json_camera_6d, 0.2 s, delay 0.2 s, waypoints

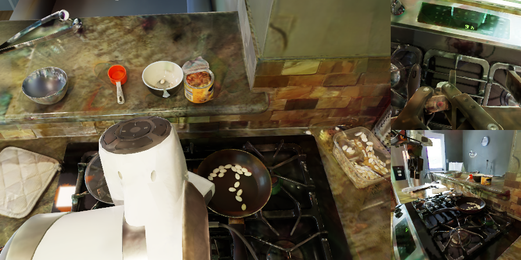R -29 256 547, 8 74 66, -98 20 -9, 66. Camera 873, -1 -61 -79
{"arm": {"position": [-0.029, 0.256, 0.547], "rotation": [0.199, 0.639, -0.743, -0.976, 0.195, -0.094], "gripper": 0.066}}

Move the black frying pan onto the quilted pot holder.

{"arm": {"position": [0.044, 0.229, 0.630], "rotation": [-0.214, 0.735, -0.644, -0.971, -0.234, 0.056], "gripper": 0.042}}
